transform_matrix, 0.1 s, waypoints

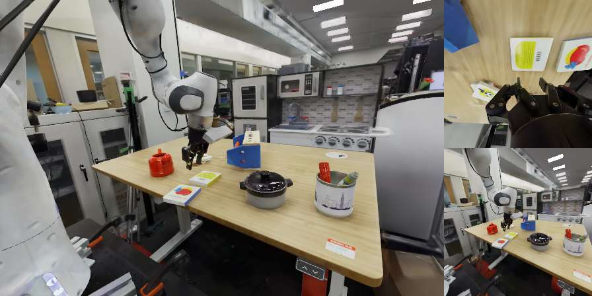R 498 77 58, -1 29 -96, -100 -4 -1, 56. Camera -24 -431 331, 79 55 -28, 55 -83 -8
matrix: 0.039 -0.999 -0.006 0.498 -0.955 -0.039 0.293 0.077 -0.293 -0.005 -0.956 0.058; gripper: 0.056

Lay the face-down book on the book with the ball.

matrix: 0.038 -0.999 -0.010 0.496 -0.956 -0.039 0.292 0.087 -0.292 -0.002 -0.956 0.020
